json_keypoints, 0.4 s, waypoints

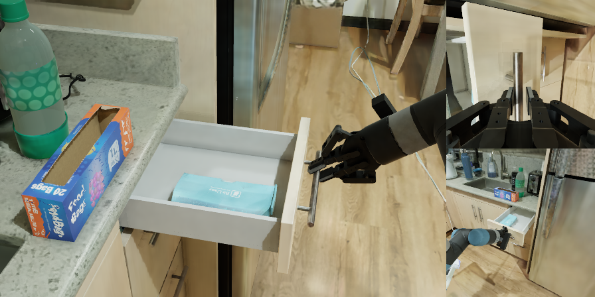R 467 -258 -85, 75 17 -64, -62 -13 -77, 17. Camera 327 478 511, 34 -73 -60, -91 -42 0
{"arm": {"points": [376.4, -278.0, -8.6, 478.4, -255.4, -70.6, 455.4, -260.4, -99.2]}}

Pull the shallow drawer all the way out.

{"arm": {"points": [319.7, -290.3, -8.4, 421.6, -268.1, -70.6, 398.6, -273.0, -99.1]}}
